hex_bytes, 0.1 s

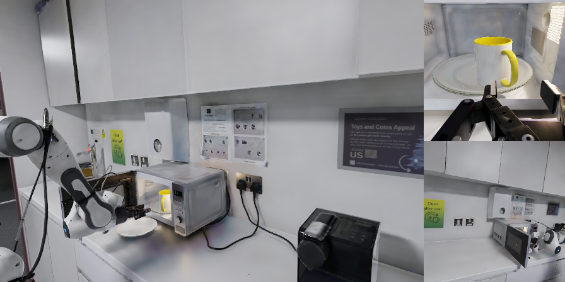R -330 461 1097, 65 9 75, 76 0 -65, 57. Camera 580, 0 14 99, 100 4 0

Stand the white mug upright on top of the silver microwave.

7FD8178807EE80880A88B
